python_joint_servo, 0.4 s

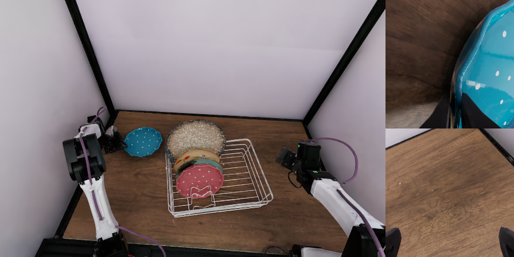R joints -1 73 44 -11 12 21, 370 -349 153, 74 -23 -63, -40 -90 -14, 88. L joints 25 134 102 -46 34 -7, 478 426 21, 38 -43 -82, 36 -75 56, 9. Camera -130 61 859, 67 2 -74, 6 -100 2
right.servo_j([-0.015, 1.280, 0.772, -0.192, 0.216, 0.366])
right.gripper.move(0.088)
left.servo_j([0.431, 2.338, 1.773, -0.804, 0.591, -0.128])
left.gripper.move(0.009)

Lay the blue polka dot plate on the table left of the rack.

left.servo_j([0.429, 2.331, 1.771, -0.806, 0.582, -0.141])
left.gripper.move(0.019)
